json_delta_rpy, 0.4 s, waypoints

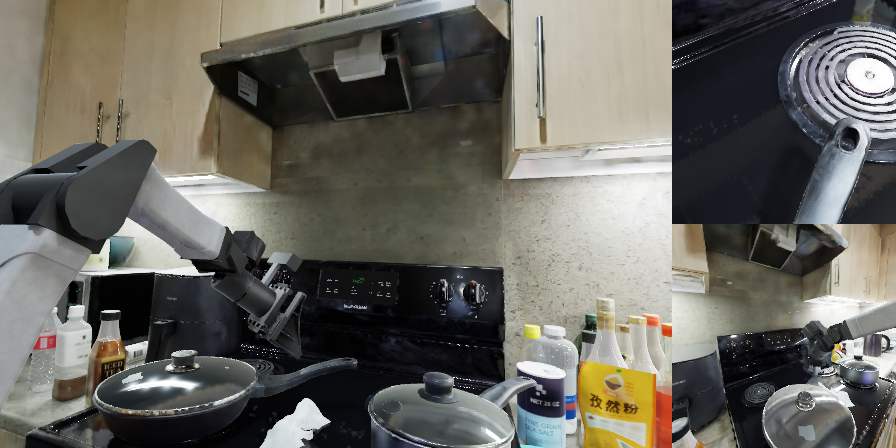R 511 -100 128, 59 -57 -58, -70 -72 0, 65. Camera -135 -333 317, 97 22 8, 22 -98 3

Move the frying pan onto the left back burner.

{"arm": {"position": {"x": -1.2, "y": -3.5, "z": -14.7}, "rotation": {"roll": 0.0, "pitch": 1.5, "yaw": -1.1}, "grip": 0.87}}
